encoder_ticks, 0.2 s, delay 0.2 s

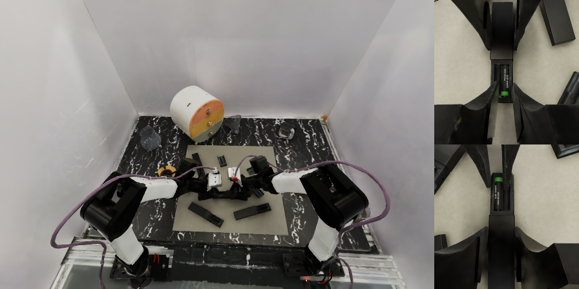R joints 28 105 45 8 -50 -44, 272 -35 26, -1 86 -51, 100 1 0, 34. L joints -30 101 43 9 47 41, 265 29 39, 2 -86 -52, -100 -2 -1, 16. Camera -81 8 817, 62 2 -78, -1 -100 -3
2363,3244,2556,2144,1478,1546,34,1709,3201,2539,2150,2587,2514,16

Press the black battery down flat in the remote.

2363,3244,2556,2144,1478,1546,18,1711,3182,2543,2152,2593,2511,16
